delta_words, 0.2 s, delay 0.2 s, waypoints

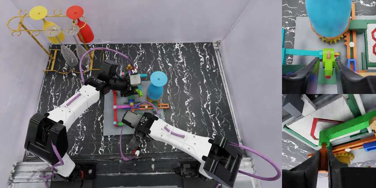R 54 761 147, 6 99 13, -87 -1 49, 15. L -11 704 300, 86 50 9, 8 5 -100, 27. Camera 839, 1 93 37, 100 -1 0

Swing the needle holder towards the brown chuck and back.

R right 1 tipaway 0 close 15 L left 9 up 5 near 6 tipaway 1 cw 1 tipright 1 open 1
